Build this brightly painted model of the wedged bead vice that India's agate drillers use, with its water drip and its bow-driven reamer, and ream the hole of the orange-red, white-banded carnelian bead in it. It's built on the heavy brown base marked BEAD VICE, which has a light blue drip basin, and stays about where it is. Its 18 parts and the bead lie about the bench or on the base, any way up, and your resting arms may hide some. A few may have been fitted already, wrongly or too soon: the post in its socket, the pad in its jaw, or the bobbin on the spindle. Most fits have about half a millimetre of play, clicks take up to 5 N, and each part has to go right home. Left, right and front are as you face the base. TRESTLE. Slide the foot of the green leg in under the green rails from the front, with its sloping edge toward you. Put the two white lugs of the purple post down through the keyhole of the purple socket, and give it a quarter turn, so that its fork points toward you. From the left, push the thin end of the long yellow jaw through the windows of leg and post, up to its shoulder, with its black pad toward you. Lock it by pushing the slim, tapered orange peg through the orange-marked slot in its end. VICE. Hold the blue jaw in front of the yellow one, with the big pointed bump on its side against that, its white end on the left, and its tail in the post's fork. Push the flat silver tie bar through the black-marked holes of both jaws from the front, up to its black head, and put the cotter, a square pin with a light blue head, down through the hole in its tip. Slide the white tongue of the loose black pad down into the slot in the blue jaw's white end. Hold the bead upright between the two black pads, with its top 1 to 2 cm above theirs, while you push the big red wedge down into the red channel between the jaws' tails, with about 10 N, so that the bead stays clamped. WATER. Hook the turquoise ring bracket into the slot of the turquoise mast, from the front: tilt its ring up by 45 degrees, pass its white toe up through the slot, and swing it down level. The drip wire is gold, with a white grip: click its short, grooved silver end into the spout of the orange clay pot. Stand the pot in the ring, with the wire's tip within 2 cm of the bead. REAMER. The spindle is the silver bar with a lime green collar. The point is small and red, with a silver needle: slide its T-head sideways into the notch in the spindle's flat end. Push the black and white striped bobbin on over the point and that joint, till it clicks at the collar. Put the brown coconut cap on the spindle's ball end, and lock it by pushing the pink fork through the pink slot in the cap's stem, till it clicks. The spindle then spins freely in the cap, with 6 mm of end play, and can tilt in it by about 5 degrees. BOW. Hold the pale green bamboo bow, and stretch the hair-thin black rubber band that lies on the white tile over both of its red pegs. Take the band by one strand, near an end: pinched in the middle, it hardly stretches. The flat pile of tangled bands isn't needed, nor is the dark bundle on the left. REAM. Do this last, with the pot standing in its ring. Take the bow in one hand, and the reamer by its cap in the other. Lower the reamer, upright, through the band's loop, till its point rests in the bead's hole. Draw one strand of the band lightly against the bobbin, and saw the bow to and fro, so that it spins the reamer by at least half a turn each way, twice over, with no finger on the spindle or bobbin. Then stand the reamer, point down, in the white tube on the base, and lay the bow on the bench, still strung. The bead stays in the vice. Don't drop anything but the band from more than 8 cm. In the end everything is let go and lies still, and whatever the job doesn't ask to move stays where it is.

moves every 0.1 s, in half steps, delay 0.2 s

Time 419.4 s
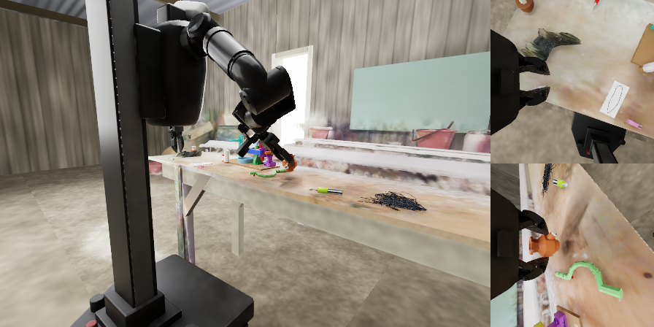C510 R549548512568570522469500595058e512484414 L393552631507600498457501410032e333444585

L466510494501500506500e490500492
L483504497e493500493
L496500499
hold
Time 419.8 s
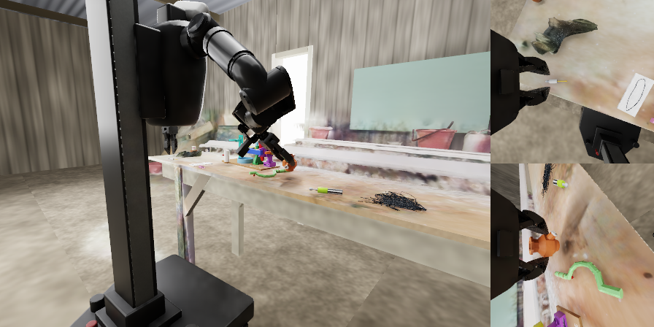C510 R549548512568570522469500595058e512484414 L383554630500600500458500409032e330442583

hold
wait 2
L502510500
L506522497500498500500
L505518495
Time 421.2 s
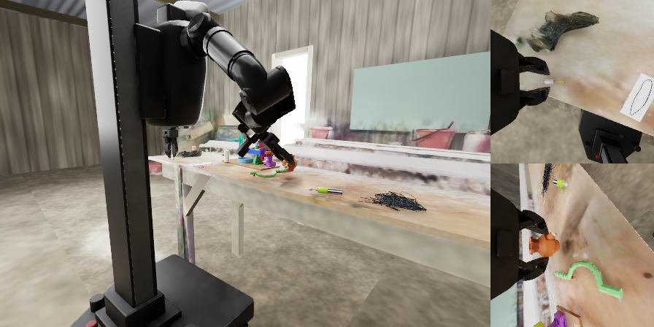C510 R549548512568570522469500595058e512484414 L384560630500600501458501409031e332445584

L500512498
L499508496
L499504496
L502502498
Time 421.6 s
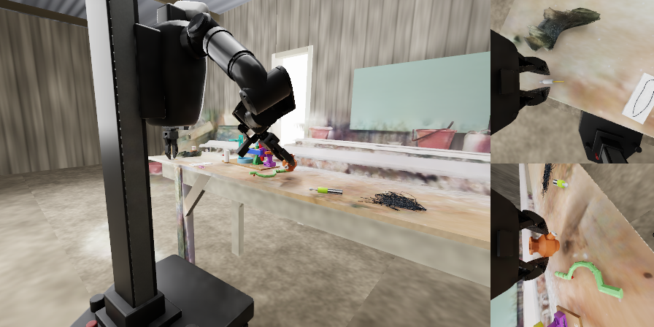C510 R549548512568570522469500595058e512484414 L384562630500600501458501409031e333445585

L502502498
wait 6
L498500500500498500469
L498500500500498500469
L498500502500500500478
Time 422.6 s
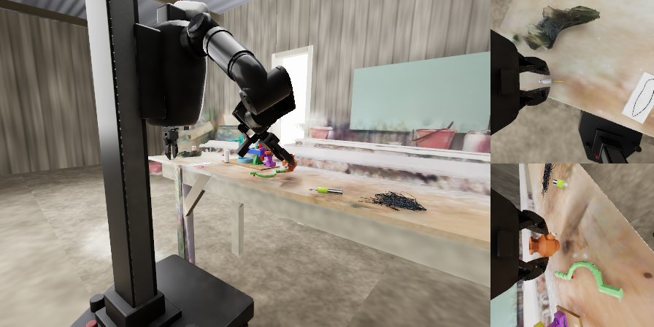C510 R549548512568570522469500595058e512484414 L384562630500600500458500409027e333445585

L500500502500500500489
L500500500500500500489
L500500500500500500489
hold
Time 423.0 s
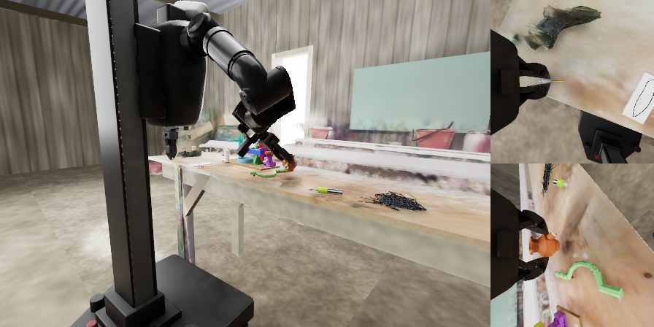C510 R549548512568570522469500595058e512484414 L384562630500600500459500409012e333445585

hold
L500482500
L500464500
L503452504
L503452506
L503470506
L501488506
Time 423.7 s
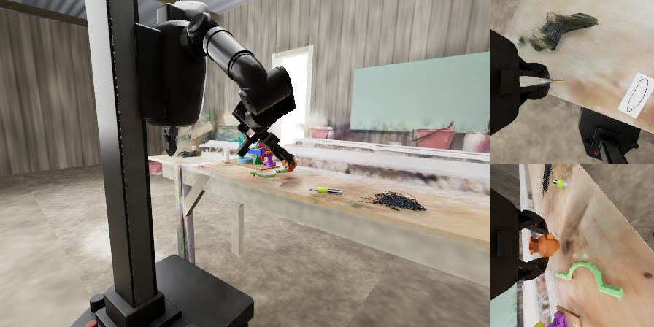C510 R549548512568570522469500595058e512484414 L384556629500600499459499409012e331443583

hold
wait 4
R493500505499502504490e501506508
R474496523501508516490e499524525
R449486552503508528490e497542547
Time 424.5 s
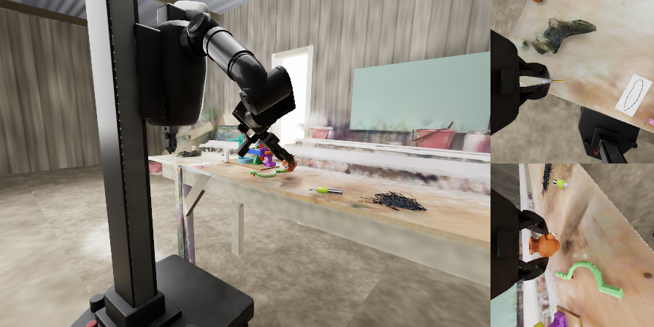C510 R549548512567571521470500595058e512485415 L384553630500600500459500409012e330442583

R427470577505504536490e498550567
R417454587507498535490e502548577
R425446579507494529490e503538573
R451458554505494517490e503524550
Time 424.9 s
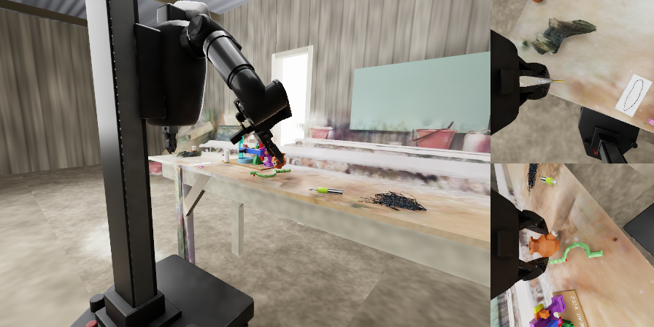C510 R536546521551584518475494597058e511492423 L384553630500600500459500409012e330442583

R482480526503496506490e502510524
R498494509
hold
hold
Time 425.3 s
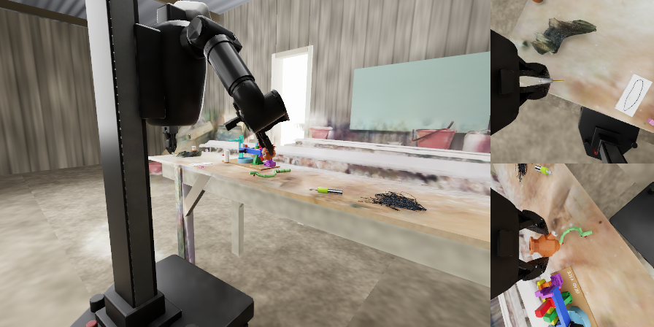C510 R528540530541589522473489596058e511496432 L384553630500600500459500409012e330442583

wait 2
R495504507500498502490e499502506
R482512524502496510490e499508518
R462520546502490520490e498514535
R442522570506484529490e500520553
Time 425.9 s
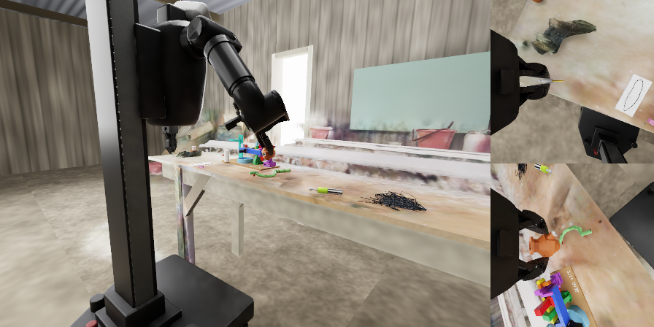C510 R527540531539589523472488595058e511497434 L384553630500600500459500409012e330442583

R422516592509482537490e498520567
R404504606510478543490e499520582
R388484617515472548490e499516594
R380460620517470550490e500508598
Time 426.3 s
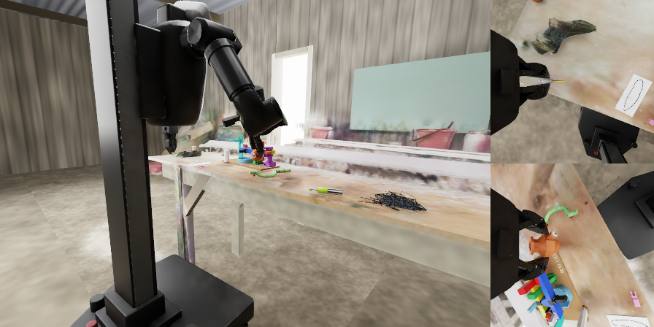C510 R512544546513595530465476591058e511500445 L384553630500600500459500409012e330442583

R375438615517470550490e501500602
R376416607519470547490e501494602
R383404593521472545490e499488594
R396402576518474539490e497484584
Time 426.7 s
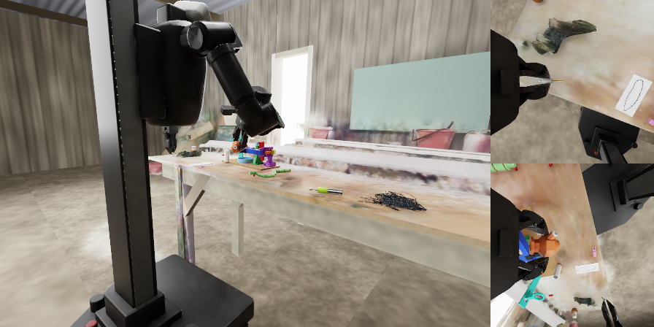C510 R485535569470587539460452578058e511502464 L384553630500600500459500409012e330442583

R415412557514478532490e497482572
R438428540513482524490e498484553
R465456521507490513490e500490531
R487482508501496506490e500496512
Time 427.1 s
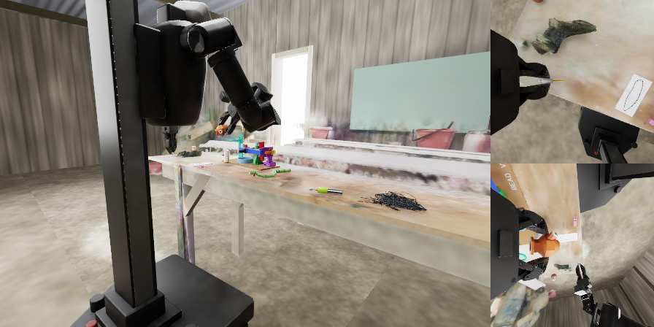C510 R465516583441570541463432563058e510499479 L384553630500600500459500409012e330442583

R496496503
hold
hold
hold
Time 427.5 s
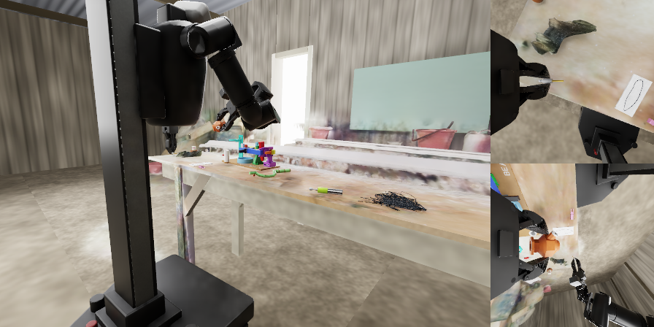C510 R462512585437567540464430561058e510498483 L384553630500600500459500409012e330442582

hold
L521490480507510493490
L542480462512520486490
L537484458506518489490
L533486457506518489490
L543480455512522486490
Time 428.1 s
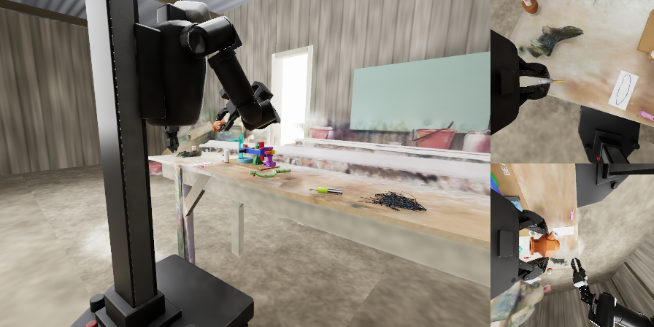C510 R462512585437567540464429561058e510498483 L389550626507600505452508413012e327440580

L533486457506518489490
L535486457506518489490
L541482456510520486490
L534486455506518489490
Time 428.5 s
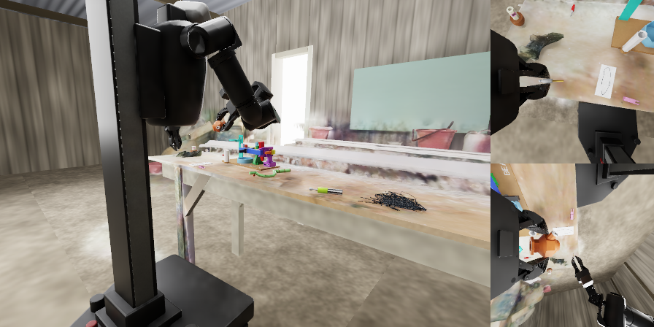C510 R462512585437567540464429561058e510498483 L397546619517598510441518421012e324437575

L533486457508518488490
L542482453509520484490
L534486455506516489490
L533486457506518489490
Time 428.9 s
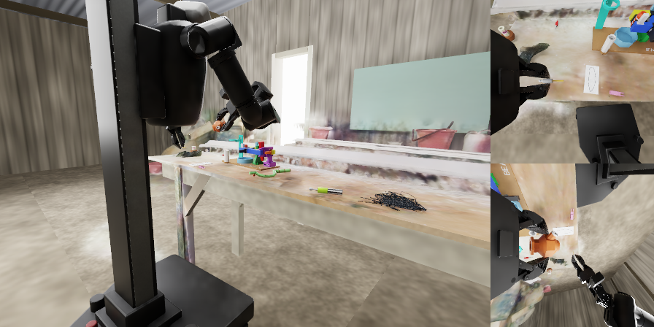C510 R462512585437567540464429561058e510498483 L406542611528595515433531432012e321435572

L542482453510522486490
L531488460506516489490
L535486457506518489490
L542480453510522486490
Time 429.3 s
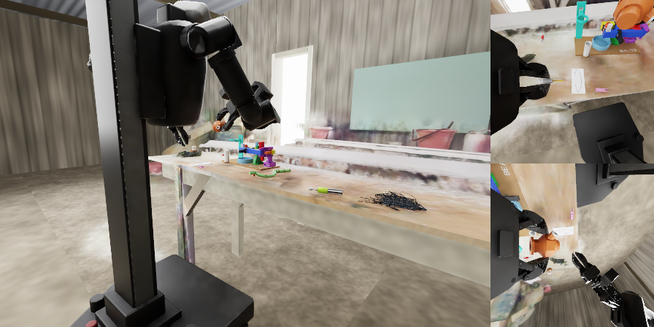C510 R462512585437567540464429561058e510498483 L414538604539590517428541444012e320433569

L534486455506516489490
L533488457506516489490
L542482453510522486490
L533486457506518489490
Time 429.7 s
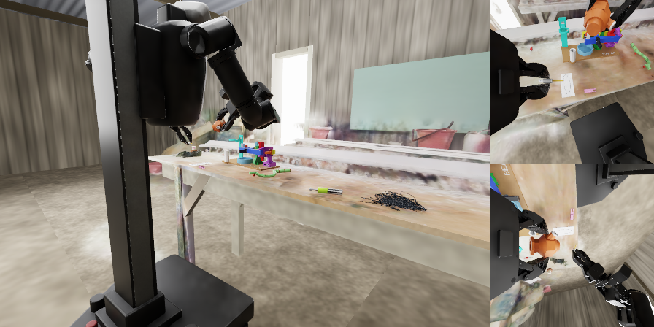C510 R462512585437567540464429561058e510498483 L422534596550585517426552457012e319432568

L533486457506516489490
L542482453509520484490
L536486455506518487490
L534488455504518489490
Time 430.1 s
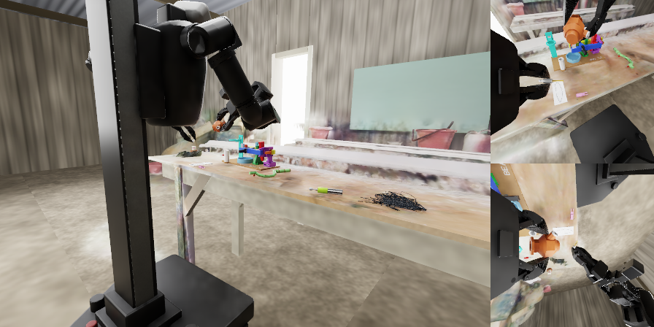C510 R462512585437567540464429561058e510498483 L431529589560578516427562472012e319432568

L544482451508522486490
L537486457506518489490
L535486457506518489490
L544480451509522484490
